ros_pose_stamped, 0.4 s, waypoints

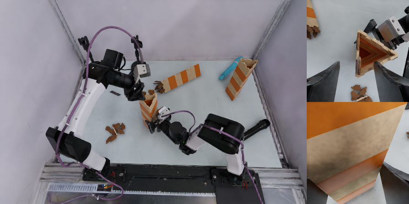R 272 80 94, 73 68 -4, 68 -73 0, 73. L 286 114 294, 18 -76 -62, -97 -24 1, 53. Camera -184 21 963, 53 6 -85, 4 -100 -4
right_pose: {position: {x: 0.2724, y: 0.0799, z: 0.0943}, orientation: {x: -0.671, y: -0.267, z: -0.644, w: 0.253}}
right_gripper: {position: 0.0732}
left_pose: {position: {x: 0.2857, y: 0.1137, z: 0.2941}, orientation: {x: 0.709, y: -0.555, z: 0.338, w: 0.272}}
left_gripper: {position: 0.0532}

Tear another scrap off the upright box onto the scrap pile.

right_pose: {position: {x: 0.2715, y: 0.0751, z: 0.0819}, orientation: {x: -0.684, y: -0.278, z: -0.630, w: 0.241}}
right_gripper: {position: 0.0671}
left_gripper: {position: 0.0118}
